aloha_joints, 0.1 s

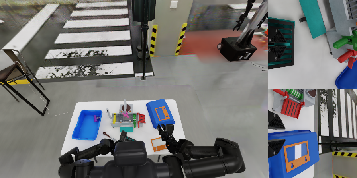R joints 9 -104 41 -148 -79 -26 -46, 377 -264 237, 83 10 -54, 8 -100 -6, 22. L joints -27 47 -65 -129 87 36 56, 316 18 70, 47 -34 -81, -46 -88 10, 6. Camera -77 -35 1304, 64 -1 -77, -5 -100 -2
[-0.477, 0.824, -1.130, -2.244, 1.520, 0.637, 0.982, 0.06, 0.158, -1.822, 0.711, -2.581, -1.383, -0.446, -0.804, 0.21]

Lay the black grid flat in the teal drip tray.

[-0.468, 0.822, -1.139, -2.227, 1.496, 0.630, 0.966, 0.00, 0.158, -1.822, 0.711, -2.581, -1.383, -0.446, -0.804, 0.21]
